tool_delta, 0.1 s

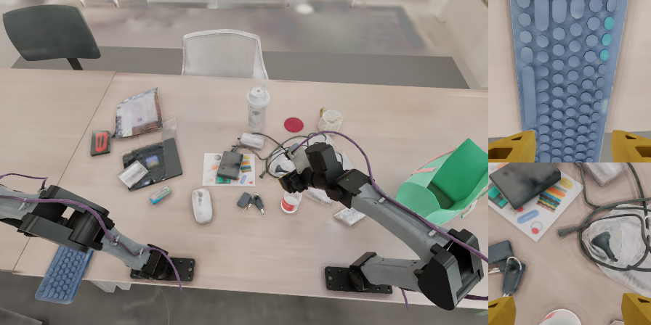R 145 732 414, -43 72 54, 78 0 62, 60. L -569 781 241, 5 100 3, 100 -5 -7, 42. Camera 912, 0 85 53, 100 0 0

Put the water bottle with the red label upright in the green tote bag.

R483494497501467499501 L500500500
